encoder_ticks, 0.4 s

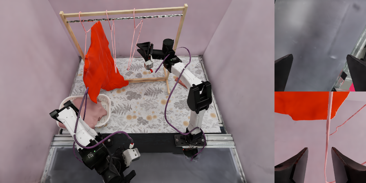R joints 23 112 99 9 -58 -97, 470 28 372, 16 99 -4, -9 5 100, 41. L joints -138 68 64 -59 -23 -75, -179 97 189, -3 -58 -82, -84 -43 34, 93. Camera -190 25 961, 51 2 -86, 0 -100 -2
2304,3319,3175,2154,1388,939,41,474,2818,2779,1372,1782,1199,93

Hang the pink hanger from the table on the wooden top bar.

2284,3210,3043,2191,1365,943,42,474,2818,2779,1372,1782,1199,93
